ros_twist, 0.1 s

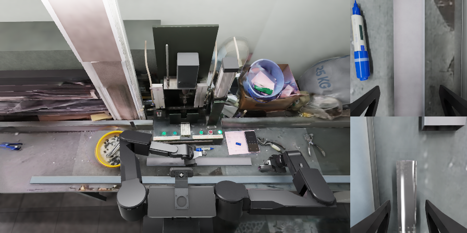R 223 -557 38, 0 25 -97, 100 0 0, 45. L 268 -95 55, 0 -39 -92, -100 0 1, 76. Camera -89 24 1266, 48 0 -88, -1 -100 0

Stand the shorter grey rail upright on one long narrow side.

right_twist: {linear: {x: 0.000, y: 0.000, z: 0.000}, angular: {x: 0.00, y: 0.00, z: 0.00}}
right_gripper: {position: 0.046}
left_twist: {linear: {x: -0.035, y: -0.060, z: -0.090}, angular: {x: 0.19, y: 0.01, z: -0.08}}
left_gripper: {position: 0.078}
